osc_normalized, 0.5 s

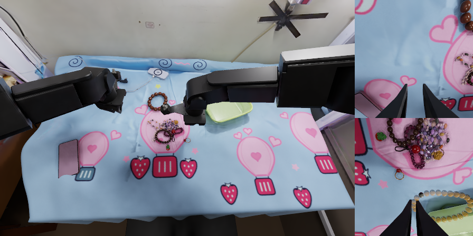R 488 -30 88, -2 0 -100, 100 1 -2, 6. L 536 251 96, 0 1 -100, -10 -99 -1, 22. Base. Camera 220 25 599, 49 0 -87, 0 -100 0

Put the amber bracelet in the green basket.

[0.187, -0.354, 0.031, 0.034, 0.013, 0.000, 1.00, -0.014, -0.472, -0.053, -0.029, -0.003, -0.351, 0.57, 0.000, 0.000, 0.000]
